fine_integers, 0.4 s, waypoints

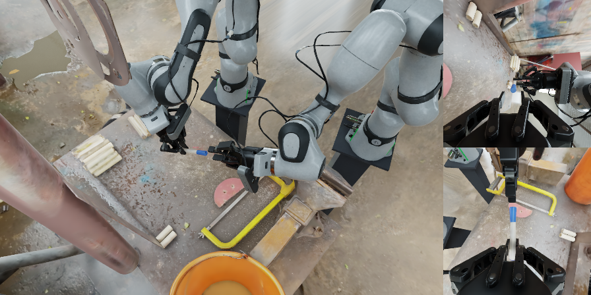R 422 -305 172, -4 42 -90, 100 9 0, 18. L 408 -193 206, 8 -94 -33, 3 -33 94, 43. Camera 876 62 1100, -47 -23 -85, -44 90 0
42202,-30540,17213,-18838,-20497,-4167,1793,40818,-19258,20640,19066,878,570,4344

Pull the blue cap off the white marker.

42234,-30565,17213,-18853,-20508,-4172,38,41567,-21853,19616,19129,847,624,4352
